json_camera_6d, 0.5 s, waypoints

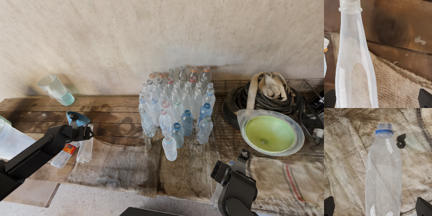R 263 264 501, 32 31 89, 82 38 -43, 80. L -429 156 719, 10 30 95, 98 -18 -4, 83. Camera 704, -13 -62 -78
{"right": {"position": [0.263, 0.264, 0.501], "rotation": [0.474, -0.870, 0.135, 0.819, 0.380, -0.430], "gripper": 0.080}, "left": {"position": [-0.429, 0.156, 0.719], "rotation": [-0.154, -0.938, 0.311, 0.984, -0.176, -0.043], "gripper": 0.083}}

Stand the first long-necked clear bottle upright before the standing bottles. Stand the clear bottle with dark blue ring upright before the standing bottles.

{"right": {"position": [0.271, 0.269, 0.497], "rotation": [0.488, -0.860, 0.149, 0.812, 0.385, -0.439], "gripper": 0.081}, "left": {"position": [-0.459, 0.138, 0.721], "rotation": [-0.190, -0.931, 0.311, 0.979, -0.203, -0.010], "gripper": 0.083}}
